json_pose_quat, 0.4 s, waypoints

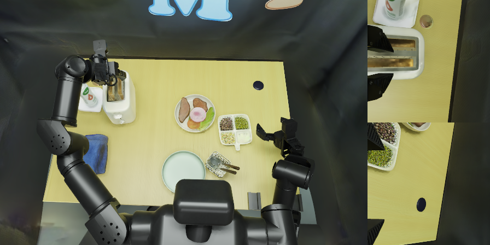R 481 -329 132, 78 24 -58, 29 -96 1, 108. L 630 368 234, 34 5 -94, 13 -99 0, 37. Camera 14 31 1256, 37 2 -93, 3 -100 -1
{"right": {"position": [0.481, -0.329, 0.132], "rotation": [0.066, -0.878, -0.134, -0.455], "gripper": 0.108}, "left": {"position": [0.630, 0.368, 0.234], "rotation": [0.013, -0.982, -0.065, -0.174], "gripper": 0.037}}

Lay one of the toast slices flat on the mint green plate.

{"left": {"position": [0.638, 0.368, 0.186], "rotation": [0.009, -0.983, -0.065, -0.170], "gripper": 0.031}}
